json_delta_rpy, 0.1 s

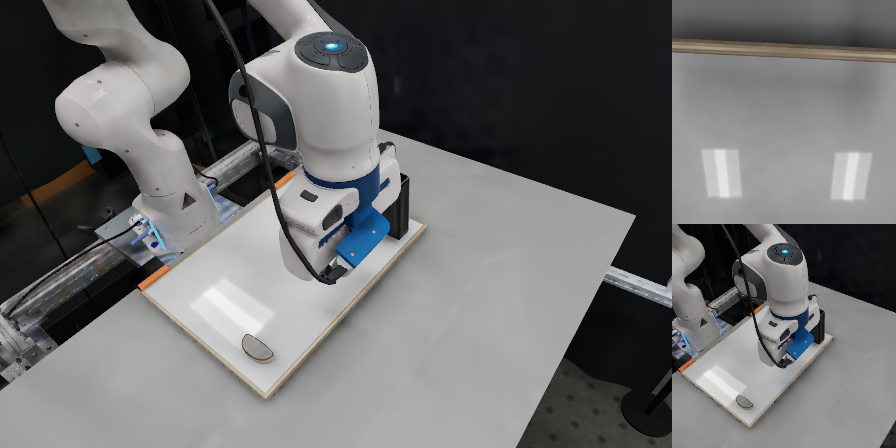R 474 -9 125, -3 0 -100, -4 -100 0, 79. Camera 761 -332 582, -50 53 -68, 78 61 -10

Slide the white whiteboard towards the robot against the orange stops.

{"arm": {"position": {"x": -7.2, "y": -5.4, "z": 16.4}, "grip": 1.00}}
